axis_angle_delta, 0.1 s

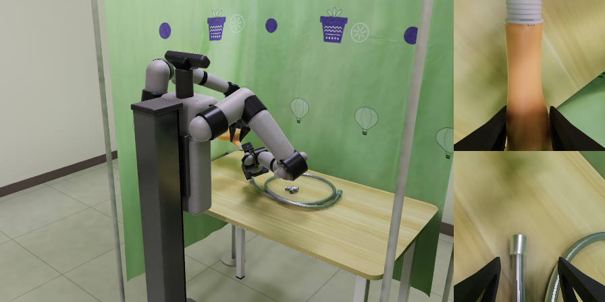R 398 5 66, 61 51 -61, 76 -58 28, 54. L 480 175 153, -24 12 -96, -77 58 26, 38. Camera -1067 -1057 823, 72 60 -34, 64 -77 0

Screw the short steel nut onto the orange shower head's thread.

right position: -0.3 0.6 -0.6; rotation: 0.91 0.41 0.04 1.7; gripper: 5.4
left position: 0.1 0.1 0.3; rotation: -0.35 -0.27 0.90 0.4; gripper: 0.0
